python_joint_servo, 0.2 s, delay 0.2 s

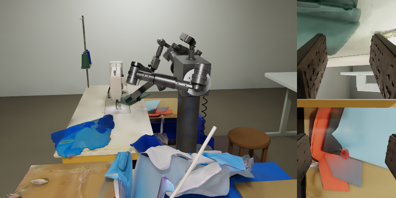R joints 39 -73 -9 -149 96 101 9, 170 -531 356, 35 0 -94, 0 -100 0, 61. L joints -16 93 5 -106 -39 76 62, 385 -109 279, 69 -34 -64, 45 89 0, 34. Camera 429 1714 951, -10 -93 -34, -99 11 0
right.servo_j([0.672, -1.275, -0.164, -2.592, 1.678, 1.762, 0.161])
right.gripper.move(0.061)
left.servo_j([-0.284, 1.619, 0.082, -1.848, -0.684, 1.329, 1.079])
left.gripper.move(0.034)

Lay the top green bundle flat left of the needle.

right.gripper.move(0.060)
left.servo_j([-0.277, 1.612, 0.092, -1.838, -0.672, 1.307, 1.087])
